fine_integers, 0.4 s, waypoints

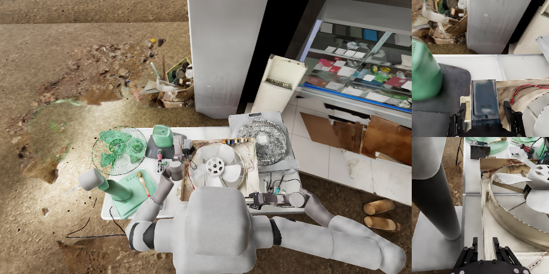R 153 -204 130, 9 78 -62, 100 -6 6, 26. L 486 128 111, 77 -18 -61, -9 -98 17, 69. Camera -6 28 1195, 46 -2 -89, -3 -100 0
15271,-20432,12958,-17371,-16781,-9021,2572,48595,12772,11125,26580,-143,12813,6875

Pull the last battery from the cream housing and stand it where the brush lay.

15256,-20581,12661,-17364,-16923,-8932,0,48676,12707,10775,26592,-147,12798,3204
